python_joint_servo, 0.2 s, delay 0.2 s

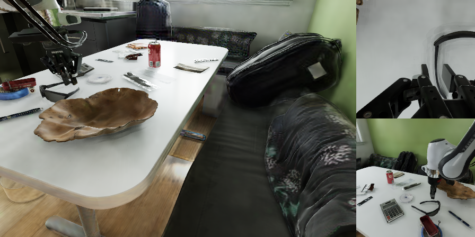R joints 39 29 -17 -123 1 155 -12, 540 195 63, 8 -11 -99, -56 82 -14, 26. Camera 274 -522 328, 66 56 -51, 66 -75 4
arm.servo_j([0.676, 0.510, -0.288, -2.148, 0.025, 2.705, -0.206])
arm.gripper.move(0.026)

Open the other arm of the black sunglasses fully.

arm.servo_j([0.659, 0.550, -0.263, -2.104, 0.033, 2.711, -0.287])
arm.gripper.move(0.027)
